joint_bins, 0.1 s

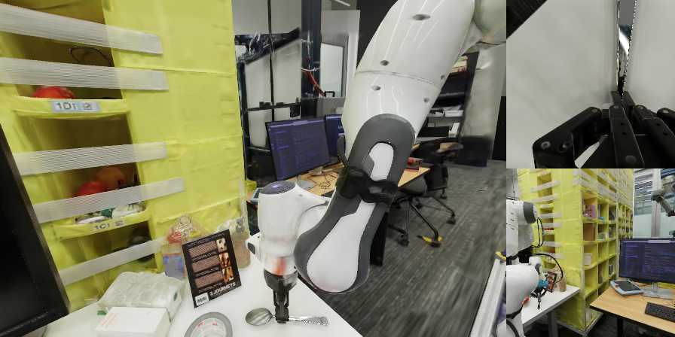R joints 44 22 -2 -138 4 161 -11, 369 322 16, 0 0 -100, -76 65 0, 8. Camera 112 555 490, 79 -55 -27, -58 -81 -6

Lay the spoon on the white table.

128 128 128 128 128 128 129 63
